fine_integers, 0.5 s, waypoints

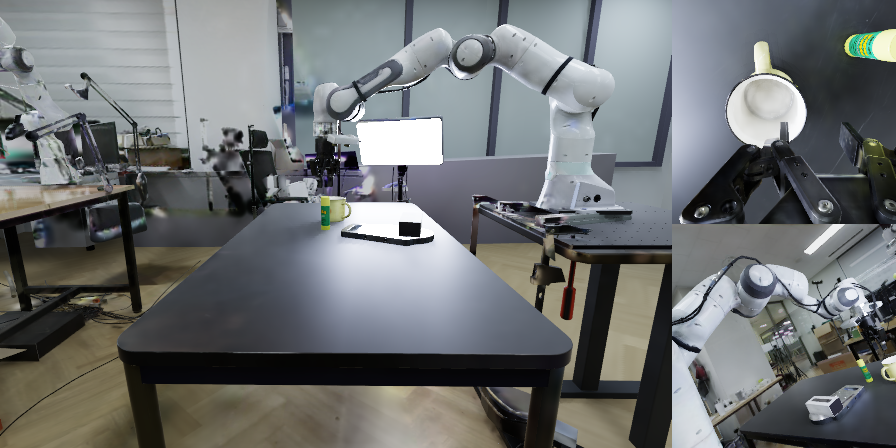R 743 -205 141, 2 2 -100, 64 77 3, 48. Camera 670 1098 289, 3 -97 -22, -100 -3 -1
74346,-20467,14111,10621,29431,376,4755

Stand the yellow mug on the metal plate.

74176,-20478,7074,10445,29650,-10,4798
